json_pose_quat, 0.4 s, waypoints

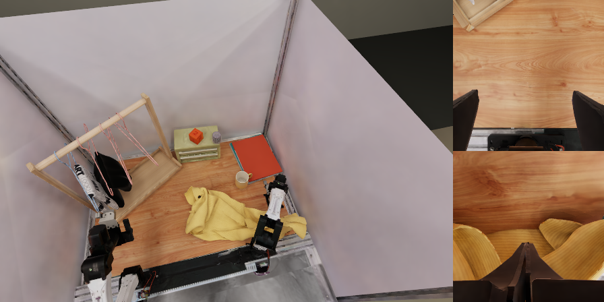R 157 -433 102, 1 -1 -100, -7 -100 1, 0. L 173 304 281, 76 0 -65, 1 -100 0, 87. Camera -198 -96 1334, 54 -12 -83, -22 -98 0
{"right": {"position": [0.157, -0.433, 0.102], "rotation": [0.007, 0.999, -0.033, 0.005], "gripper": 0.000}, "left": {"position": [0.173, 0.304, 0.281], "rotation": [0.001, -0.908, -0.003, -0.418], "gripper": 0.087}}

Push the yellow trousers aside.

{"right": {"position": [0.138, -0.428, 0.103], "rotation": [-0.001, 0.999, -0.029, -0.016]}, "left": {"rotation": [0.000, -0.908, -0.003, -0.418]}}
